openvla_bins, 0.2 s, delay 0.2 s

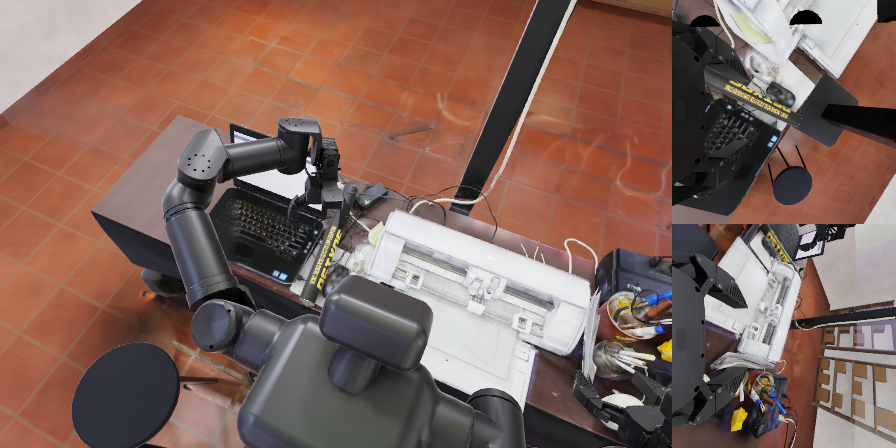R 542 297 829, 2 -37 93, 100 2 -2, 108. L -52 23 1144, -9 76 64, -98 4 -18, 108. Camera 1135, 0 -53 -85

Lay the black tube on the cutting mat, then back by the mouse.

128 128 128 128 128 128 255 135 139 131 124 136 154 255
